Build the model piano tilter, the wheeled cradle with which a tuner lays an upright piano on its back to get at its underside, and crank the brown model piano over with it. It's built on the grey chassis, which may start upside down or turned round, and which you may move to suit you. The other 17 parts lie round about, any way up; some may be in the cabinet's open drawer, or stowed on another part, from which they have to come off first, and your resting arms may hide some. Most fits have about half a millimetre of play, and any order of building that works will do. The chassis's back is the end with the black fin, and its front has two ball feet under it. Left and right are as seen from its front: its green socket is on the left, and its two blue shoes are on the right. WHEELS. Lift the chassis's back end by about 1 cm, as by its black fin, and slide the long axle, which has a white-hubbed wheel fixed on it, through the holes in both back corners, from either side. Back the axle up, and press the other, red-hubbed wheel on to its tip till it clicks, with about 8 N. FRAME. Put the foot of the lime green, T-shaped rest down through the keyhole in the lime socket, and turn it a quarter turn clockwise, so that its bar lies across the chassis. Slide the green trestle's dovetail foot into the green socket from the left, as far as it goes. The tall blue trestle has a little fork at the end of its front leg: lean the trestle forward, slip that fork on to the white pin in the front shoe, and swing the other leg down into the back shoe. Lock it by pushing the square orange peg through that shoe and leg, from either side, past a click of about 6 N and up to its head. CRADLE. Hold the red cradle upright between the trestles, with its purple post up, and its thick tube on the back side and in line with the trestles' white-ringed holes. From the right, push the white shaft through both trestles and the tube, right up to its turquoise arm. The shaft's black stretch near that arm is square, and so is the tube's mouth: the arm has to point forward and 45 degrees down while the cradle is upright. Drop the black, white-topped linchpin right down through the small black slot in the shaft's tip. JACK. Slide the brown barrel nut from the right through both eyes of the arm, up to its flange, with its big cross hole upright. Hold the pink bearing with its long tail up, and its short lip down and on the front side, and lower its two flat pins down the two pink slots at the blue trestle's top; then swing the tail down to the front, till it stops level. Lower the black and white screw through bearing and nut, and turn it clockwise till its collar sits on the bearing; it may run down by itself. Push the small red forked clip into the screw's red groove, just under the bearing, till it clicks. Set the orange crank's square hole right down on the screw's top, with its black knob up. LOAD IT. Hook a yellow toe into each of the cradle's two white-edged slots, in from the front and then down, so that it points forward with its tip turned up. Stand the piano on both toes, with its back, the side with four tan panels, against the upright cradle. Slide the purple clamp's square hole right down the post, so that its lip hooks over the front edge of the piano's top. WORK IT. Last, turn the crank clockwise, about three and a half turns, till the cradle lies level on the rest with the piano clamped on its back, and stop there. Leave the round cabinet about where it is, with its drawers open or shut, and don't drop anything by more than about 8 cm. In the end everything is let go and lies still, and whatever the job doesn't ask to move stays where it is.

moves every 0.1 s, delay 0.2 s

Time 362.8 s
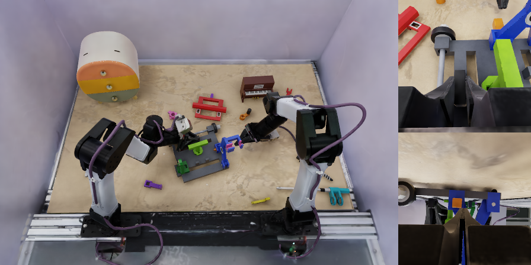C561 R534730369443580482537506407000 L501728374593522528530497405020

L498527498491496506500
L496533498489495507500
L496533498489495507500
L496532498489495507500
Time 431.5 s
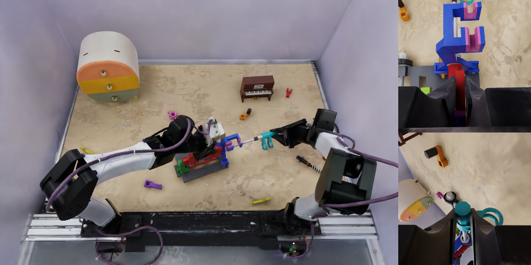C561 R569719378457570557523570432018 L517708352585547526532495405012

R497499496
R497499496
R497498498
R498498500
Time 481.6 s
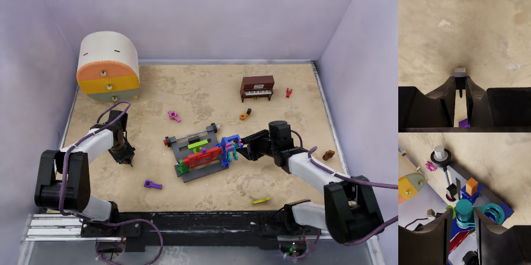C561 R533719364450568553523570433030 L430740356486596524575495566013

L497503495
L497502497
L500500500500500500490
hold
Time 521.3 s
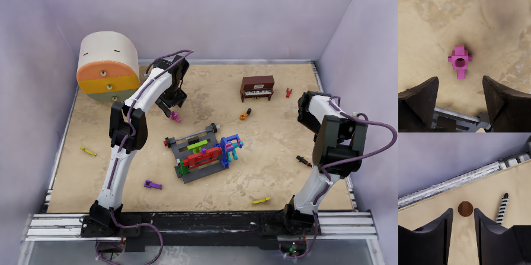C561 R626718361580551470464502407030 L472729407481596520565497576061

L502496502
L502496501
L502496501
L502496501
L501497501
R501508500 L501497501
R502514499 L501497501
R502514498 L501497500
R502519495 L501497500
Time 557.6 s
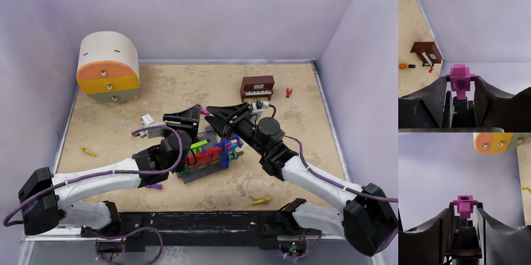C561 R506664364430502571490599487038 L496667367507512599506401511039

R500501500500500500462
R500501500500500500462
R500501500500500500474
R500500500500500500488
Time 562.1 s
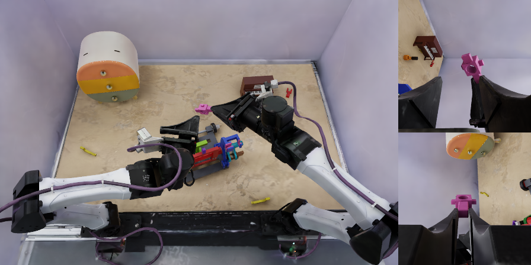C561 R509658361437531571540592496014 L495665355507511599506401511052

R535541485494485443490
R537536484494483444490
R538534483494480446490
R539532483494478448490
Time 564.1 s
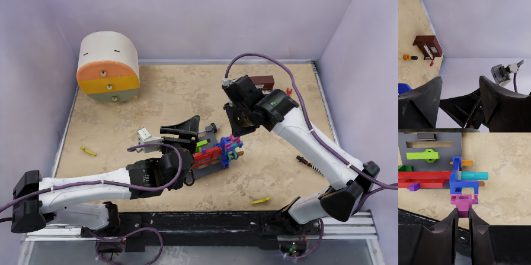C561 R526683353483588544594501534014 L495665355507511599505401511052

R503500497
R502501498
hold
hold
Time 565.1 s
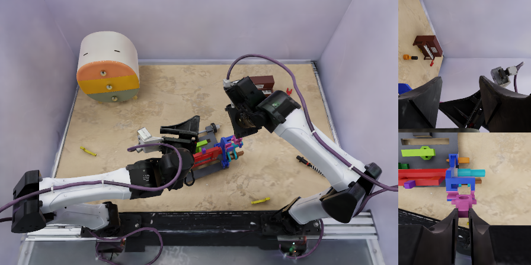C561 R528684352485589543594499534014 L495665355507511599506401511052

R496504505501499503490
R496504505501499503490
R496505505501499504490
R496504504501500504490
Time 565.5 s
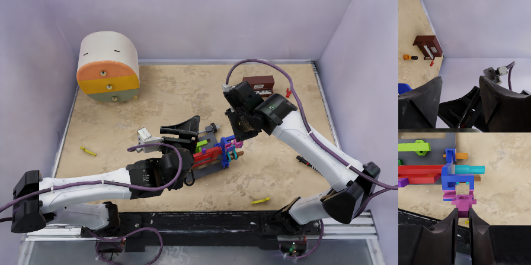C561 R528688351487590541594498534014 L495665355507511599506401511052

R496500504501500504490
R495498504501500504490
R494498504500500504490
R495499504500500504490
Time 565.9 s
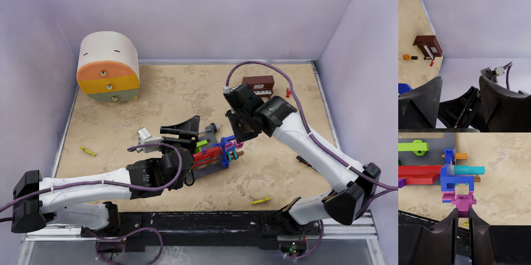C561 R529689351487590542594498534014 L495665355507511599506401511052

R495499504500500504490
R496499504
R496499502
R498500501
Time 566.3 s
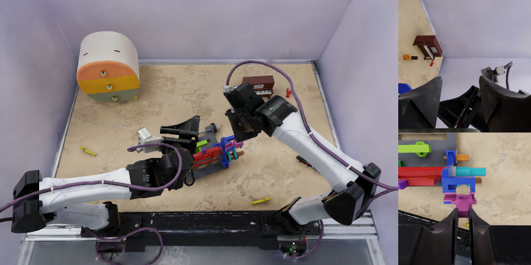C561 R528689351485590542594500534014 L495665355507511599506401511052

hold
hold
hold
hold
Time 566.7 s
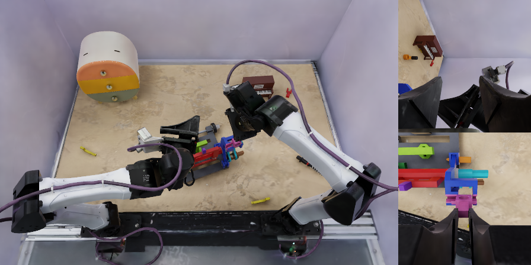C561 R527688352483589542594502534014 L495665355507511599506401511052

hold
R502501501
R502501501
R502501501
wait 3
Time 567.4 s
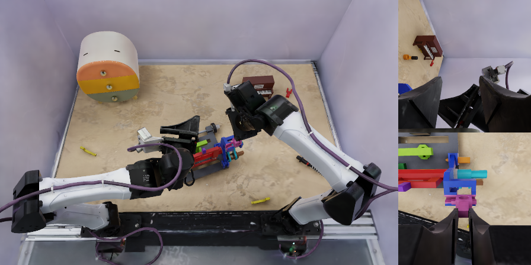C561 R528689352483589542594501534014 L495665355507511599506401511052

R500502500
R500504500
R500506500
R499505500
R499504501
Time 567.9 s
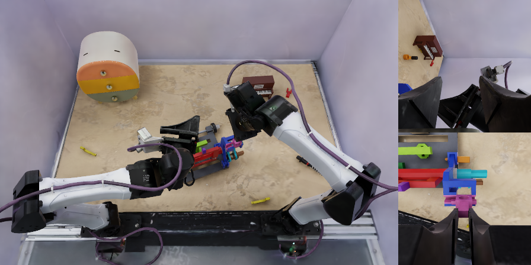C561 R528690352484590542594501534014 L495665355507511599506401511052

R499502501
hold
hold
R500498500
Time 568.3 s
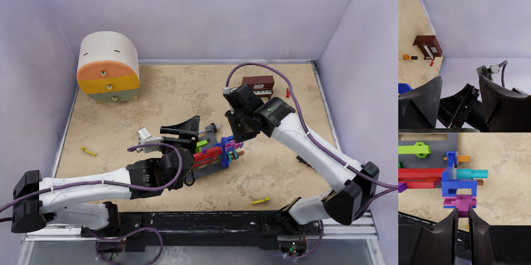C561 R528692352484590541594501534014 L495665355507511599506401511052

R500498500
R500498500
R500497500
R500497500
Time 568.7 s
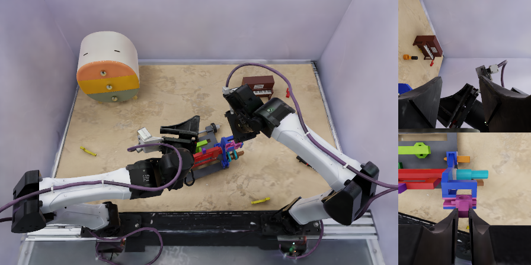C561 R528692352484590541594501534014 L495665355507511599506401511052

hold
hold
R500503500
R500506500
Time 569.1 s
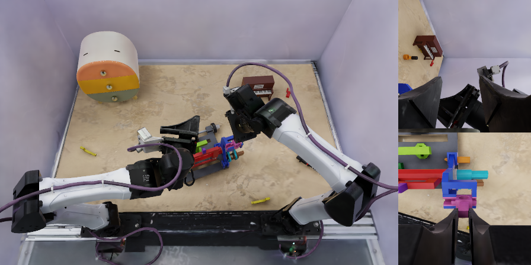C561 R528691352483589542594501534014 L495665355507511599506401511052

R500507500
R499508500
R499508501
R499507501
R499508500
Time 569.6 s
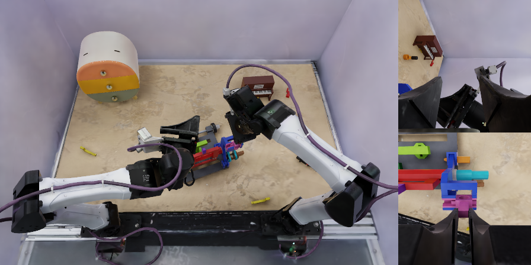C561 R528694352484589542594501534014 L495665355507511599506401511052

R499508500
R499507500
R499506500
R499506501
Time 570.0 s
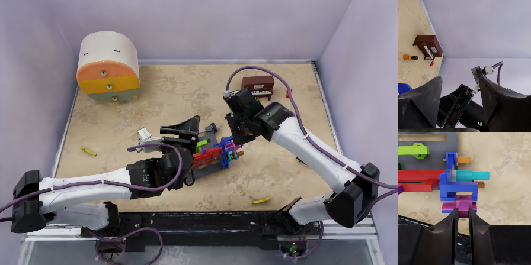C561 R528695352483589542594501534014 L495665355507511599506401511052

R499506501
R499506500
R499506500
R499506500
R500500500500500500490
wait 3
R500499497509500504490
R501499494519500507490
R502499492527501510490
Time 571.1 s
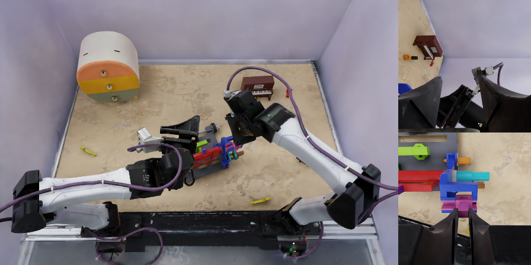C561 R528695352482588543594502534014 L495665355507511599506401511052

R502498493530502510490
R502499494529502510490
R502500494529502510490
R502500495530503510490
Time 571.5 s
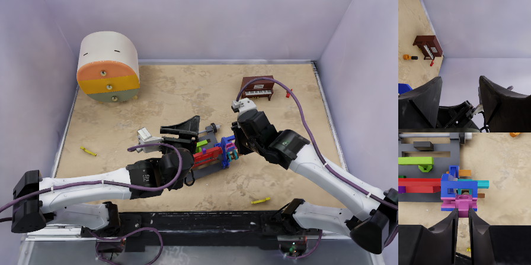C561 R529695350473571565593503536014 L495665355507511599506401511052

R502501495530503510490
R501501495530502510490
R502502495530502510490
R501500498521502506490
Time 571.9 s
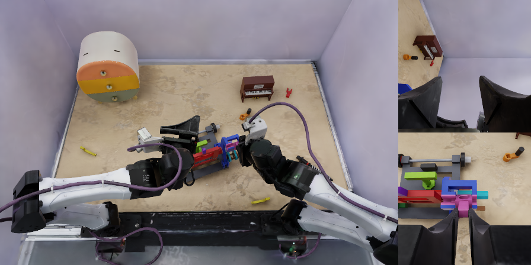C561 R530696347467543584594504535014 L495665355507511599506401511052

R500497501512502503490
R499495502505501499490
R499495502503501499490
R499495502
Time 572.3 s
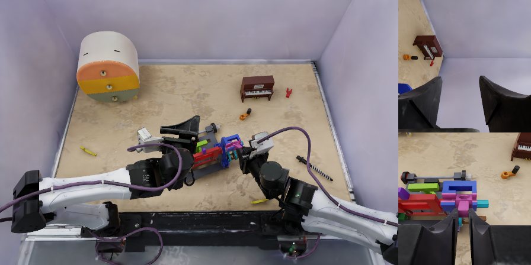C561 R530697347464522591593505536014 L495665355507511599506401511052

R499495502
R500495501
R500495501
R500496501
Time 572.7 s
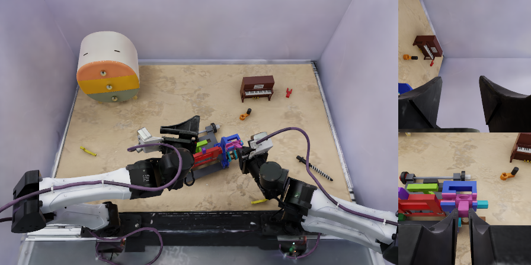C561 R530697347465522591593503536014 L495665355507511599506401511052

R500496501
R500496501
R500496501
R500496501
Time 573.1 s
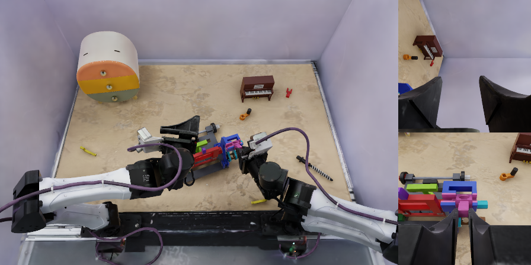C561 R530697347465521591593502535014 L495665355507511599506401511052

R500496501
R500496501
R500496501
R500496501
R500497501
R500496501
R500497501
R500497501
R500497501
R500497500
R500497500
R499498500
R500499500500500500514
R500500499500500500509
R500499500500500500508
R500506498498499498500
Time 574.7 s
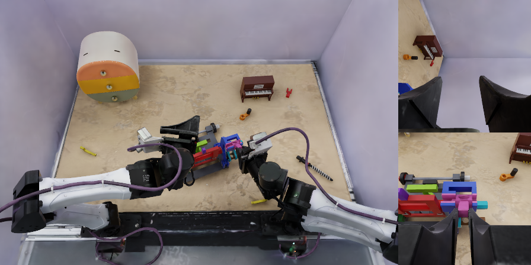C561 R530696347465520592594503535019 L495665355507511599506401511052

R500512497497498496500
R499513496497497495500
R499514496496497495500
R499514496496497495500
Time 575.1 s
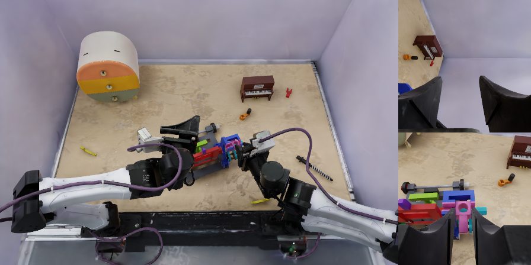C561 R530693348467516593594505533023 L495665355507511599506401511052

R499512496497497496500
R498508497498497498500
R498506498
R499505499
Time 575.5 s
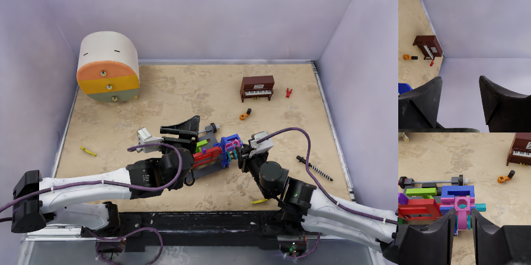C561 R530696347466520592594503534023 L495665355507511599506401511052

R500503499
R500503500
R501503500
R501503500
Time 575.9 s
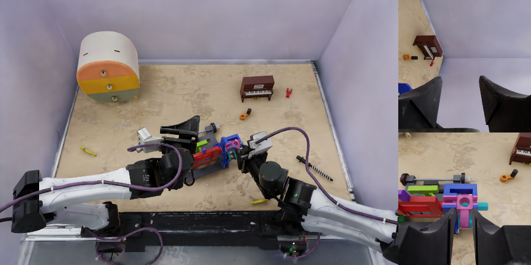C561 R530696347464521591593502536023 L495665355507511599506401511052

R501502500
hold
hold
R500498500
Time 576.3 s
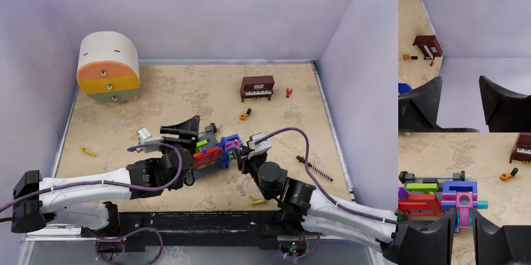C561 R530698347465521591593502536023 L495665355507511599506401511052

R500498500
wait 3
R502493497
R503488493500501500500
R519480485497501494500
R533472477493500487500
R552482483488502475500
R565503490483504463500
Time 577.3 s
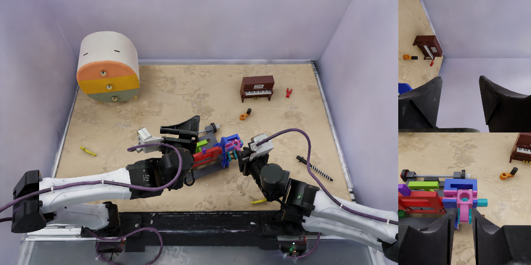C561 R531695344464522590593501537023 L495665355507511599506401511052

R567533501476505451510
R563551506471504445510
R554550509466500447508
R547543512465497453500
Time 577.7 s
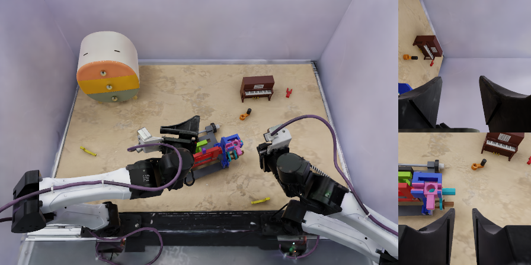C561 R549690344480539590594483529028 L495665355507511599506401511052

R545536515462493461500
R543533517461491467500
R543534516458489474500
R541535514455488480500
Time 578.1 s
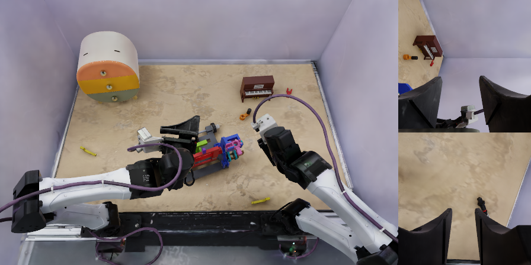C561 R567705349511572569581453536032 L495665355507511599506401511052

R541536511453487488500
R541537510452487494500
R537536505455488501500
R532533501458489505500
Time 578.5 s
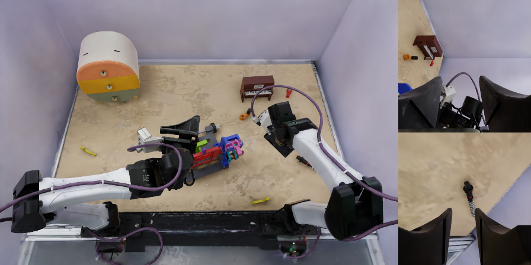C561 R584719354527593525570463561032 L495665355507511599506401511052

R523523497466490507500
R517516495473492508500
R508506491481493506500
R503499490487495505500
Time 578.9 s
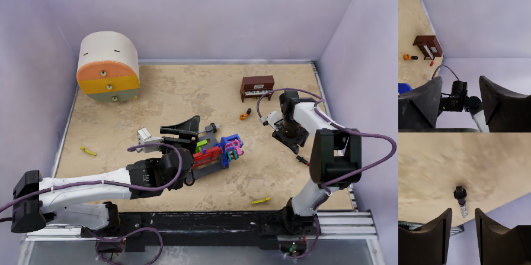C561 R593729357523597495567488573032 L495665355507511599506401511052

R499496489491496503500
R499495491493498503500
R499496491494498502500
R499496492494499502500
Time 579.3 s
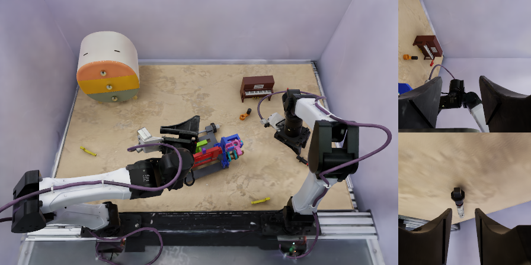C561 R595729357522597490565493576032 L495665355507511599506401511052

R500496492495499502500
R500497493495500501500
R500499494496500501500
R500500496
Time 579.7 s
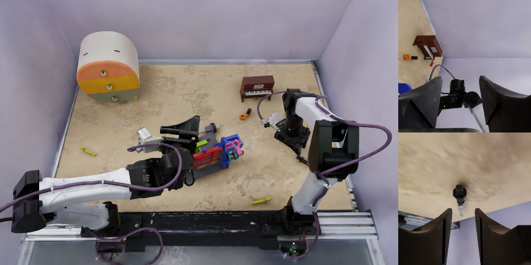C561 R594728356521597487564496577032 L495665355507511599506401511052

hold
hold
hold
hold
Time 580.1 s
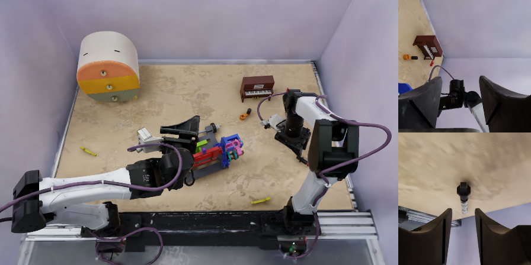C561 R594728355520597484564500577032 L495665355507511599506401511052

R500508501
R501515501502500500500
R501515501
R501519499
R501519499501500501500
R501520499
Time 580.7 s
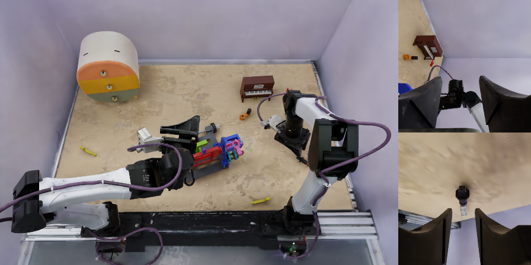C561 R595730355520597485564499577032 L495665355507511599506401511052

R501519498
R500517499501500501500
R500516499
R500515498
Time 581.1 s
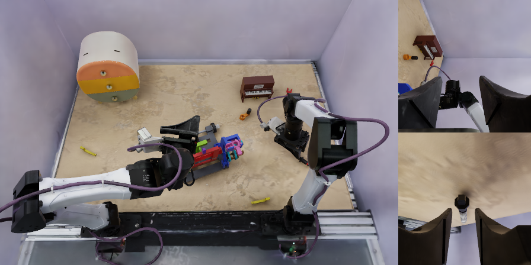C561 R595734355519597485564499577032 L495665355507511599506401511052

R500516497501500501500
R500513497
R500511498
R500508499
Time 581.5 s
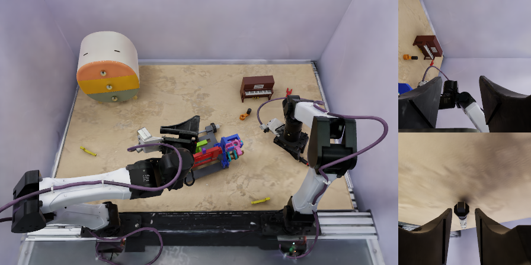C561 R595737355519597486564499577032 L495665355507511599506401511052

R499507498
R499506497
R499506496
R499505496
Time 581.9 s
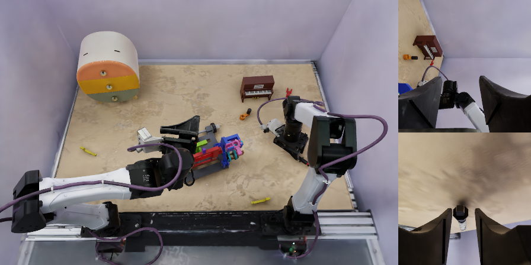C561 R595738355518597487564498577032 L495665355507511599506401511052

R500503498
hold
hold
hold
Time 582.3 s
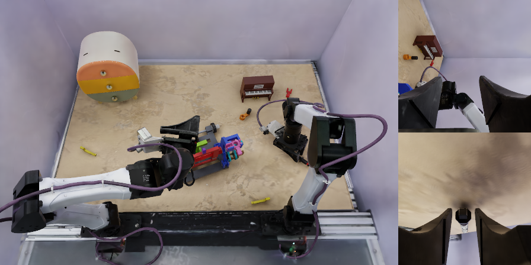C561 R595739354518597486564499577032 L495665355507511599506401511052

hold
R500500499500500500468
R500500499500500500468
R500500500500501500479
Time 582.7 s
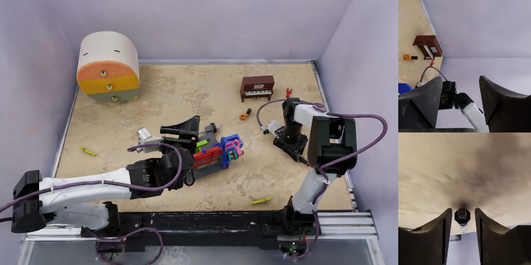C561 R595739354518597487564499577027 L495665355507511599506401511052

R500500500500501500491
R500500500500500500491
R500499500500501500491
R500493500
R500486499
R497469500502501500491
R494453501504501501491
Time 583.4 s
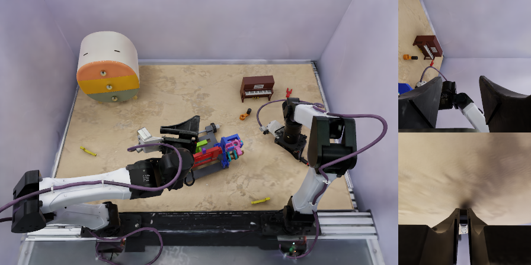C561 R595739354518597486564499577011 L495665355507511599506401511052

R482430508515502504491
R471414512525504508491
R460408511532504513491
R452408511534504517491
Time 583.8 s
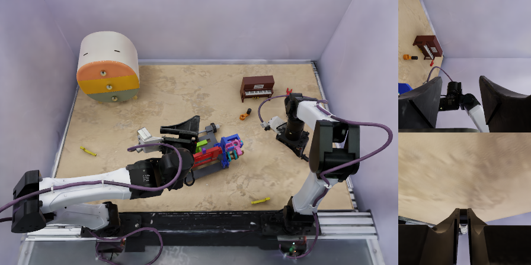C561 R594729355516598491565497576011 L495665355507511599506401511052

R449412510533503520491
R448415511532502523491
R448416512531500525491
R447414513532499526491
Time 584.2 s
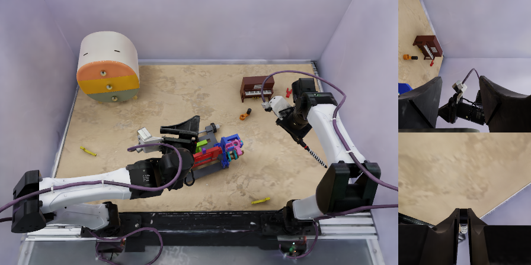C561 R582704359502597524568481570011 L495665355507511599506401511052

R446411513532497528491
R444409513532495529491
R441407512533493531491
R437405510534491533491
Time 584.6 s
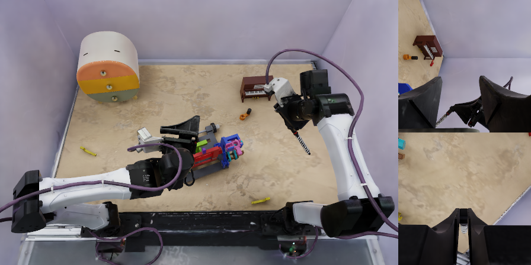C561 R568683362482585550573478565011 L495665355507511599506401511052

R430412499533487538491
R424417488532485542491
R425444472524484543491
R429471460515483541491
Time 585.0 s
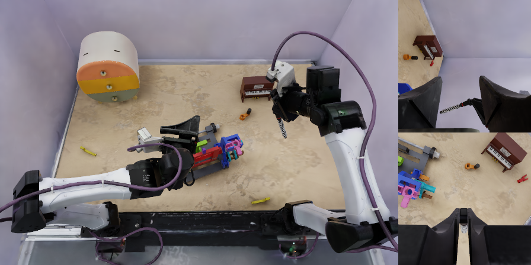C561 R552664363457561566574482565011 L495665355507511599506401511052

R447488467509486533491
R462492479507490525491
R477486494508495518491
R485484501509497512491
